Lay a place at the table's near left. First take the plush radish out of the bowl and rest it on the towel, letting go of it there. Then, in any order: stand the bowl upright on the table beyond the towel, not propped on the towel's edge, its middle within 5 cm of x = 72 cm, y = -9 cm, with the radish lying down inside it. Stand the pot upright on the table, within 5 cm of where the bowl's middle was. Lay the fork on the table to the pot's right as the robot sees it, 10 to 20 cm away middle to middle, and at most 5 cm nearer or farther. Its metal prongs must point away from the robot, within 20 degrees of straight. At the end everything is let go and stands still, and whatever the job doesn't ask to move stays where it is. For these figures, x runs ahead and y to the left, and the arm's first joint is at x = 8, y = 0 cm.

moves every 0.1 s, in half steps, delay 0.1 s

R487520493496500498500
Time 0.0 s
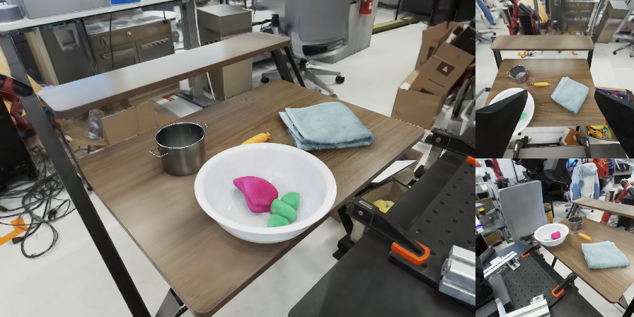C535 R552506370449563558575501566087

R471540487495498493500
R452570477487496487500
R442582474482496484500
R437592469478496480500
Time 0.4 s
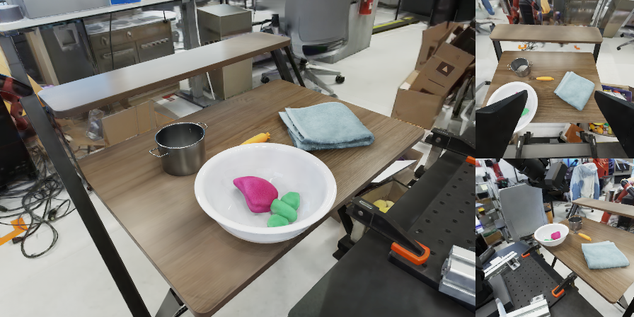C535 R545516367452570553574500567087

R439592470476496477500
R439590470475496473495
R439588470473494473495
R437586469474494475500
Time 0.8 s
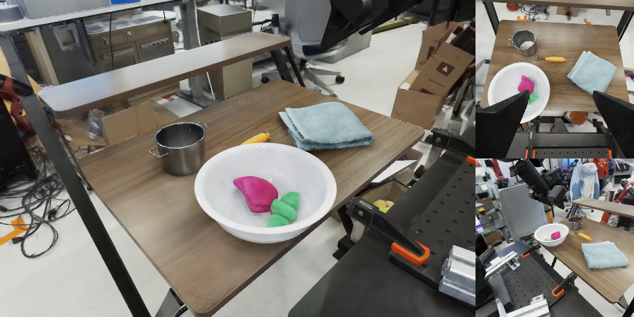C535 R533534360464585538572499570081

R439586470474494475500
R437586469472496475500
R437586467474494475500
R435588467476494477500
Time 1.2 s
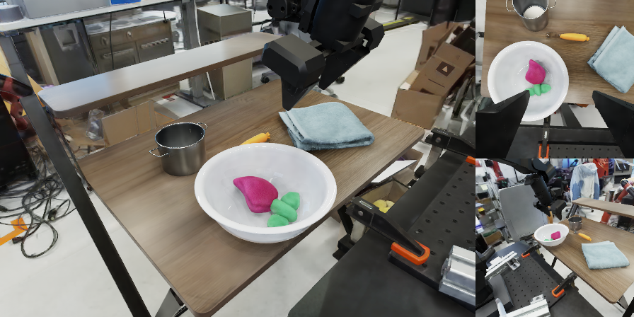C535 R521552354479596521569499572081

R435588467478494480500
R445574472484496484500
R452560477489498489500
R473532489494500495500
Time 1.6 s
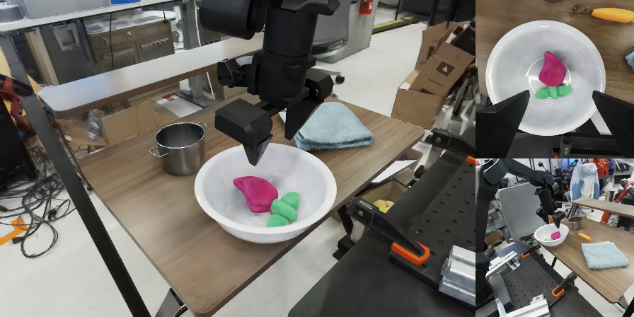C535 R509569348492599507566500575081

R490510497
hold
hold
hold
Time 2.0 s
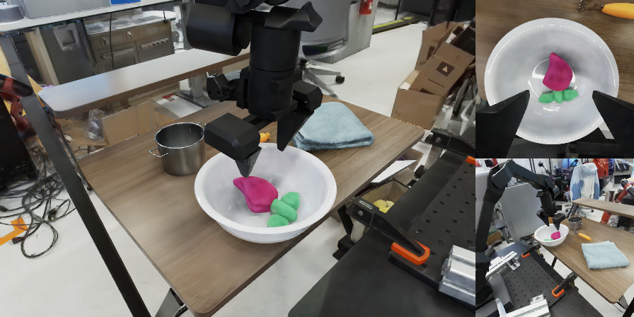C535 R508572348494600506567500575081

hold
R496532504
R493564507502500502500
R491580507
R493576507
R494554503
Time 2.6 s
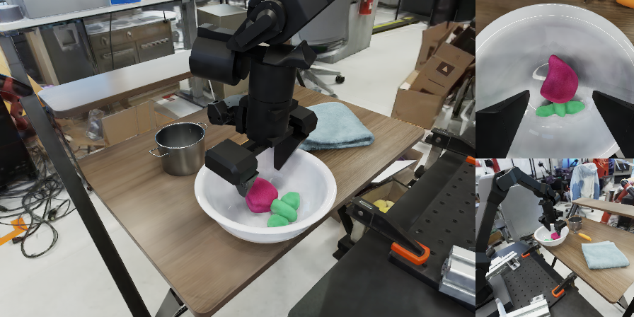C535 R506584348493600506567500574081

R496536502
R498516502500500500460
R498504502500500500460
R500500500500500500474
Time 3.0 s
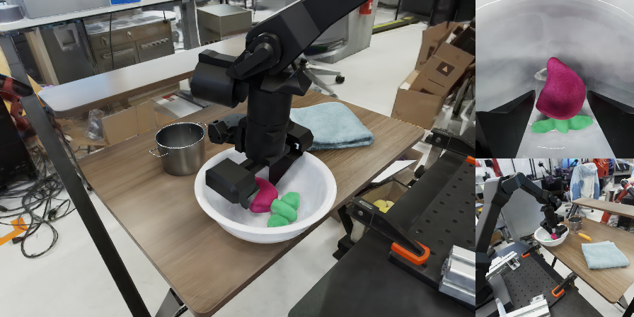C535 R506590349493600506567500574057

R500498500500500500493
R500500500500500500494
R500500500500500500494
R498500500500500500494
R500472500500500500504
R502442500
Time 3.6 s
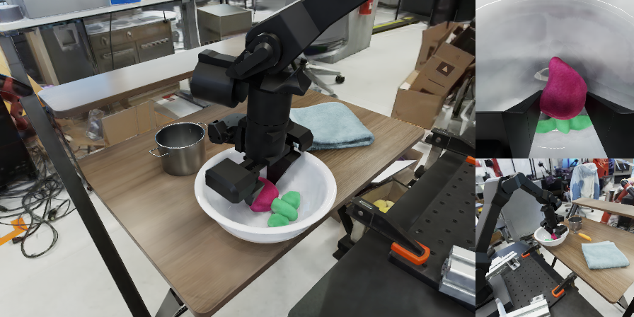C535 R506589349493600506567500574047

R502412500
R504398498
R502434498
R500476498
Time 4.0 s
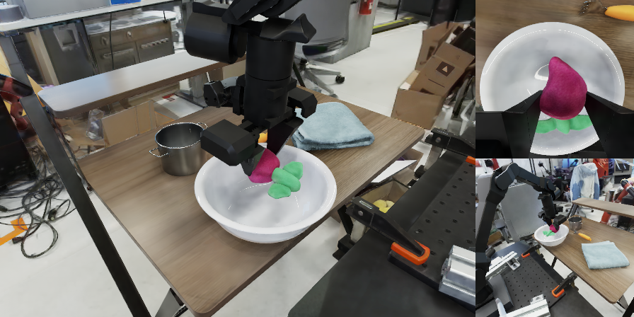C535 R506573349493600506567500574047

R502504500
hold
hold
hold
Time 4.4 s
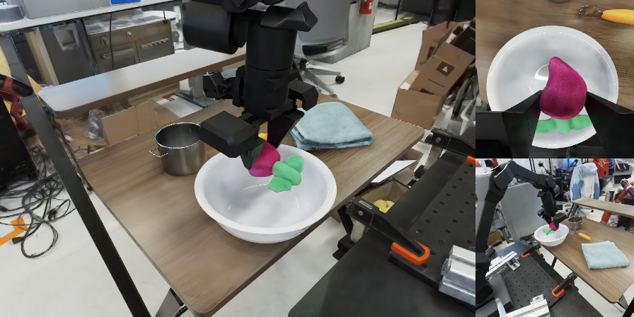C535 R506572349493600506567500574047

hold
R514482518
R527468533
R551472570500504500500
R567484593502506500500
R580498605500508500500
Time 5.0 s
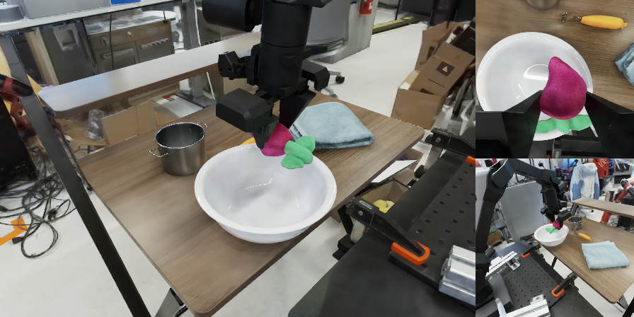C535 R513567358493600506568500573047

R580502607500506500500
R580510607502506498500
R578516606502508498500
R578524606502508500500
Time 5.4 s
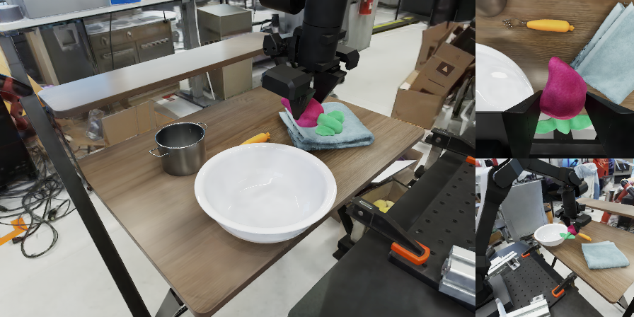C535 R531569382494600507572500570047

R577526608502508500500
R576536604500506500500
R570542598500504500500
R549550567
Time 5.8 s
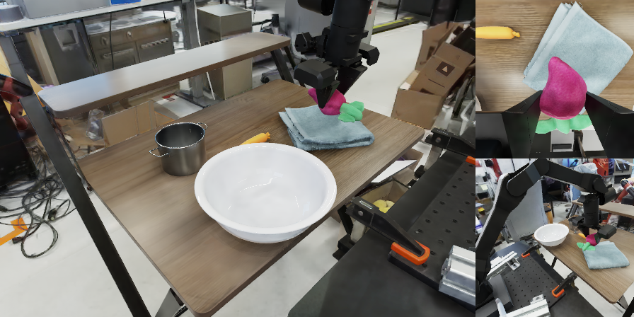C535 R545575400494600507575500566047

R528552541
R508544517
R501532506
R500514502
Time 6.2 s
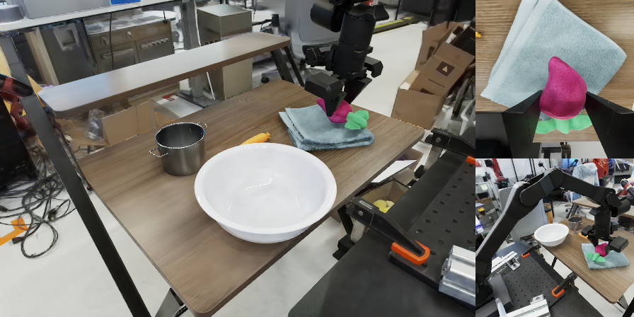C535 R550585407494600507575500566047

R500504498
hold
hold
hold
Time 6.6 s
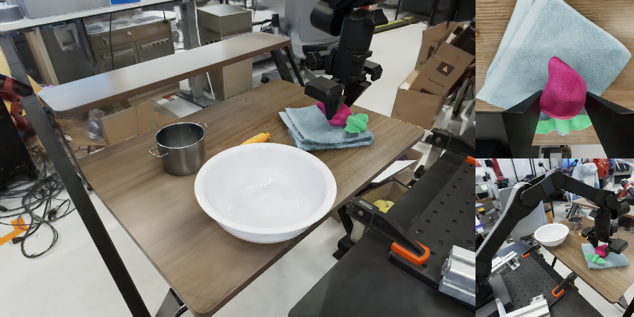C535 R550585407494600507575500566047

hold
R500500500500502500532
R500500500500502500532
R500498500500500500521
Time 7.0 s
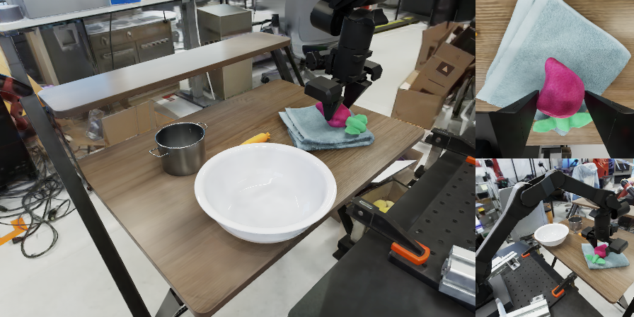C535 R550585407494600507575500566068

hold
R503464494
R503430488
R493418453497506510490
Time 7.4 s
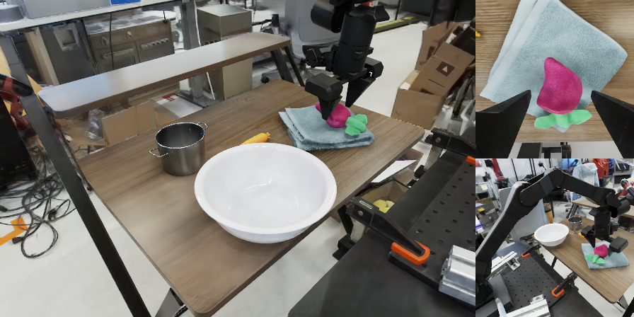C535 R551581407494600507575500566078

R482426418492514519490
R471454390485520529485
R468472382485522533488
R466494380484524537481
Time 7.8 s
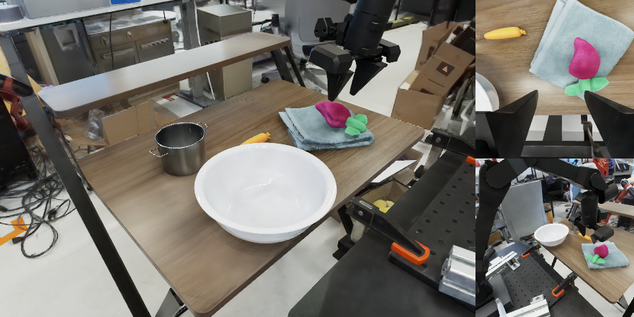C535 R547568390481598503581514557053

R466504380482526536494
R466512380482524536493
R466516380484524535508
R471518394487518525500
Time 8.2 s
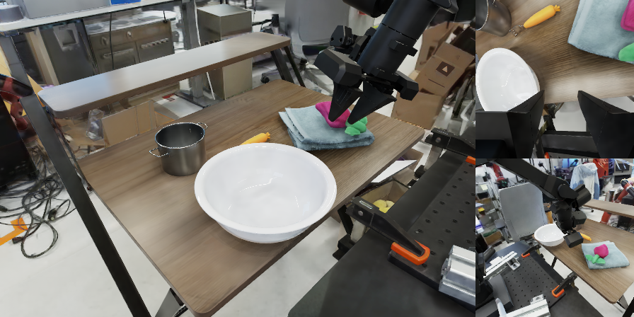C535 R539569363455589498582543538040

R475518411490512517500
R487510452497506510500
R498504484
hold
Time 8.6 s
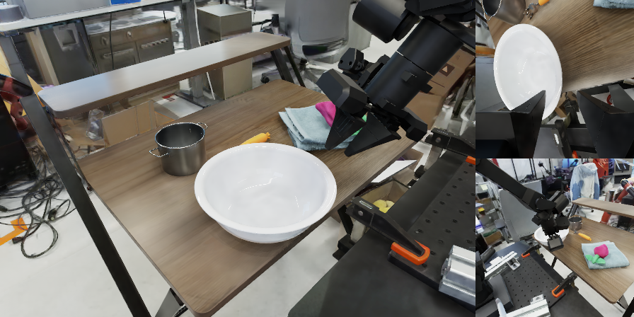C535 R536571352448585498581550531040

hold
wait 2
R482524500
R466550503
R462560500
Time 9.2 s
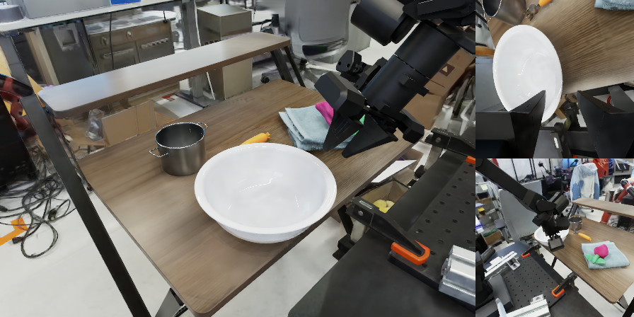C535 R534574352447585499581550531040

R466556499
R474540499
R482526500
R492512501498500500461
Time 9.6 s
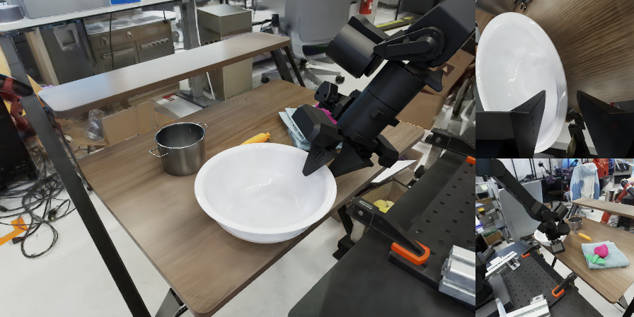C535 R528584352448585499581550531040

R498504500498500500461
R498500500500500500475
R500500500500500500493
R500500500500500500494
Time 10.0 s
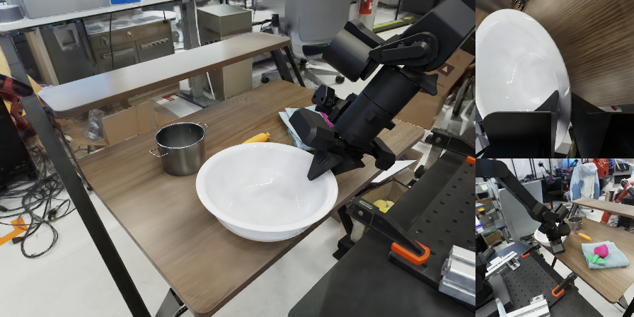C535 R528585352448585498581550531007

R500500500500500500494
R497480506
R497460510
R494436518
R492424521
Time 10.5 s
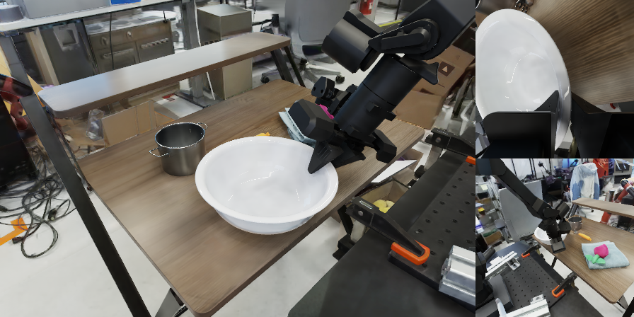C535 R527580353449586498582549530007

R493450513
R498482504
hold
hold
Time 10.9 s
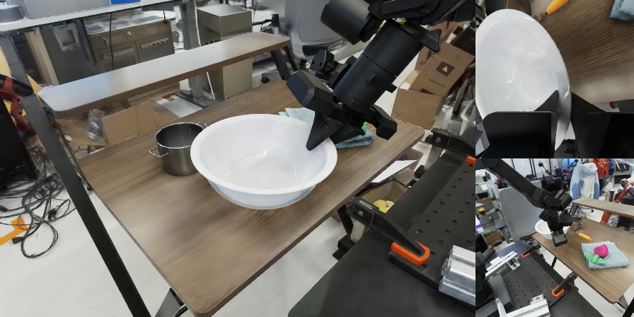C535 R527573356449586498581550530007

R496498502
R496498502
R498496500
R500498500
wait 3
R505494533500506500494
R508486563500512500494
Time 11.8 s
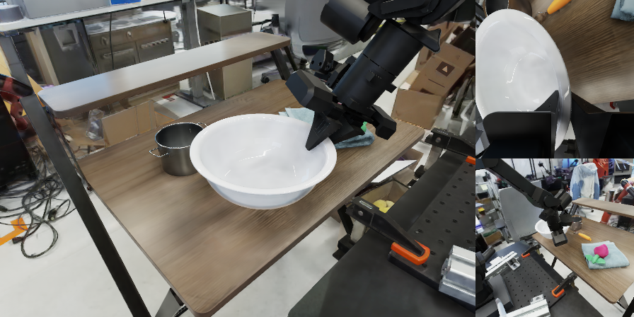C535 R526572356448586498581550530007

R512490598500524500494
R514500616500530500494
R518506622500536498494
R518510620500540498494
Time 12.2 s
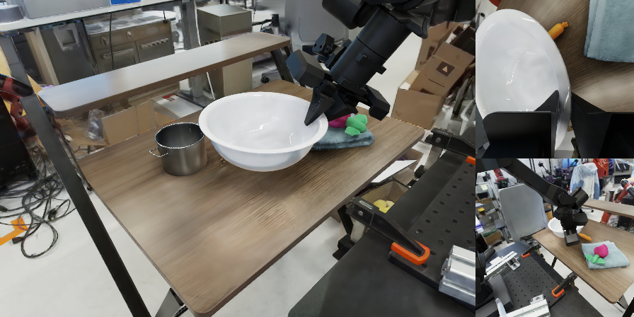C535 R529572376449586507585550516007

R518510616498544498494
R520510619498544500494
R520510619500544500494
R520510619500544498494
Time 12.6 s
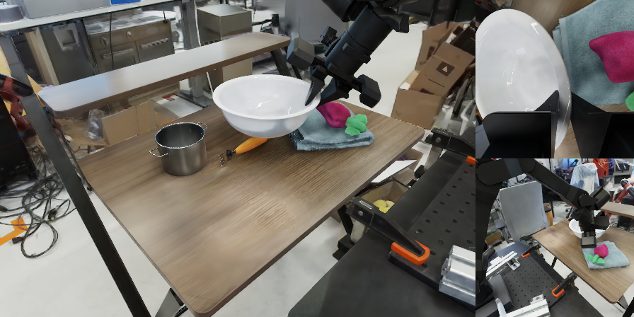C535 R533574399454586521587548490007

R518508618500542498494
R518506620500540500494
R520504621500534500494
R520504619498530500494
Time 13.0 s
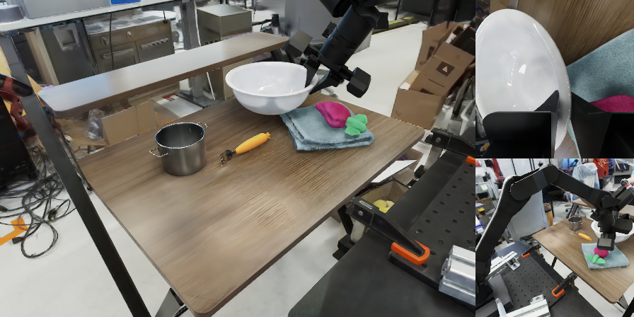C535 R537577423463587533581547466007

R512514584502518500494
R503528553504508500494
R496534520
R494530501498500500494
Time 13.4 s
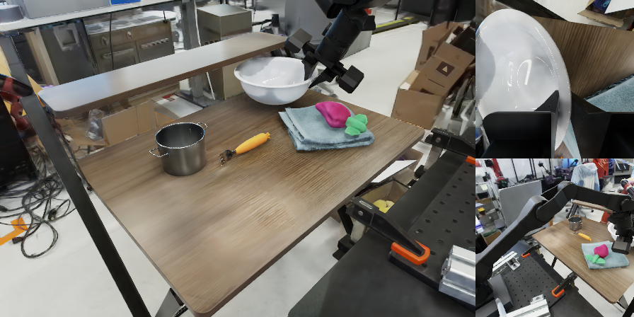C535 R539582438468587537577547457007

R499514494
R503506492
R503504494
hold
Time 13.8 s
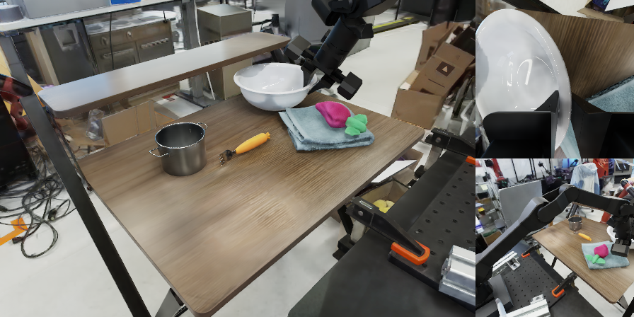C535 R539585437467587537577547457007

hold
hold
R500500500500500498534
R500498498500500498534
R502498500500502500528
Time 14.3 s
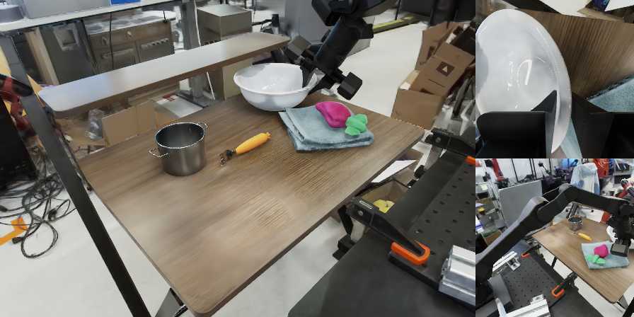C535 R538584437468587537577547457023

R502500498498502500506
R514476483
R525448468
R533446453513480493510
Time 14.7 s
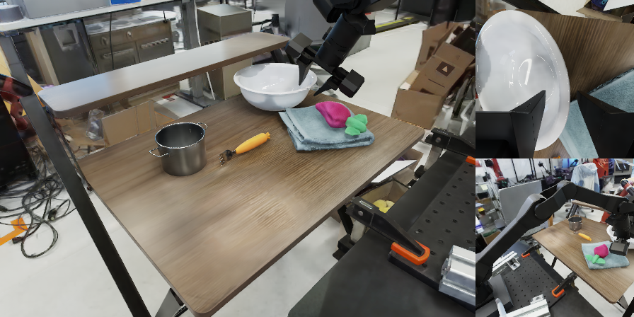C535 R540581434468587537577547456040

R534456445525464487510
R530474441534448479517
R530478443538444478510
R530486445540440478519
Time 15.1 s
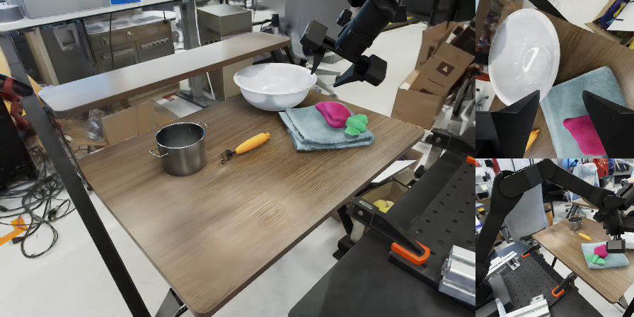C535 R546572424465583543589545487059

R530494445543440476511
R526500444543440476513
R528502445543440476500
R530506443540440478500
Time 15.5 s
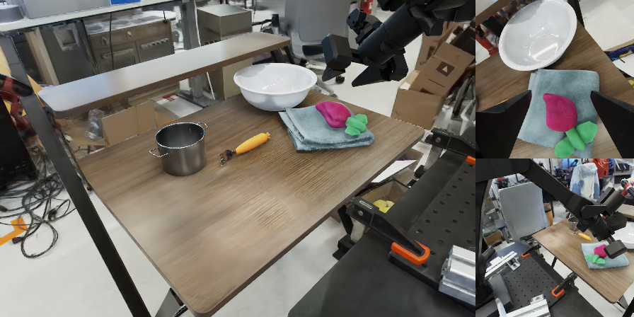C535 R552570413456576548589528537078

R532510441540442478500
R530512443532452481500
R525512448525464487500
R513506469513482493500
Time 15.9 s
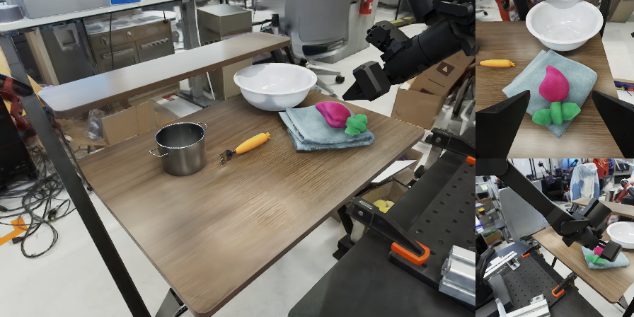C535 R558571402447570548570504571080

R505502490504494496500
hold
hold
hold
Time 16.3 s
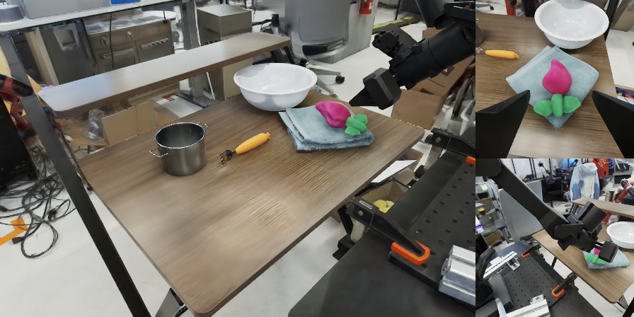C535 R559571400446569548566500575080

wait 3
R480524514502500504500
R463548530503500506500
R454556538
R456550538502498502500
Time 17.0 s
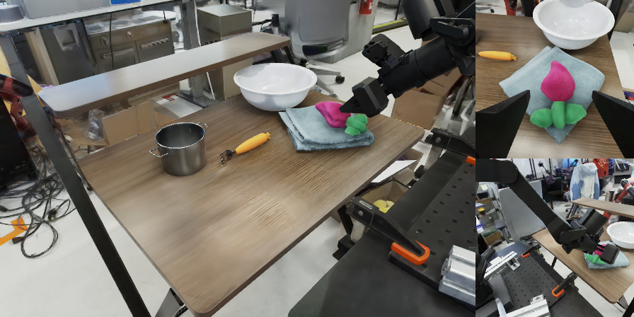C535 R554577403444567549566501575080

R467536529
R478524518
R491512507500500500460
R498504502500502500460
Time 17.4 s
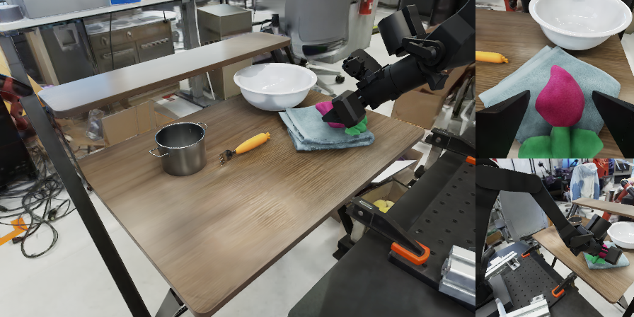C535 R549584408444567548565500576073

R500500500500502500475
R500502500500500500493
R500502498500498500494
R500500500500500500494
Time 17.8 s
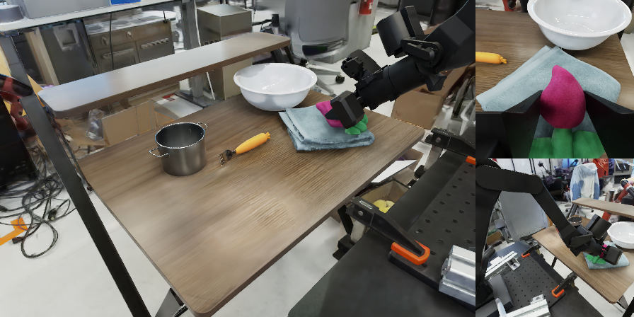C535 R548584408444567549566500575047

R500500500500500500494
R500480498500500500504
R500462498
R498438500
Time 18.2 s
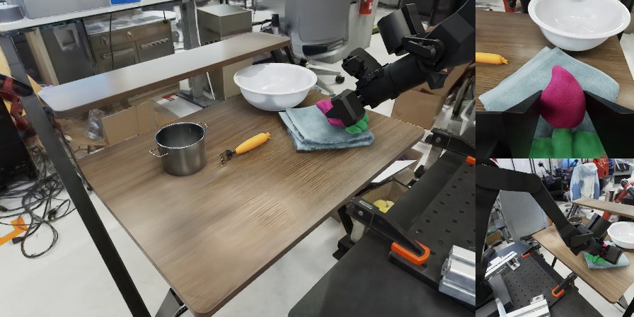C535 R549582408444567549566500575047

R500428500
R500452500
R500484500
hold
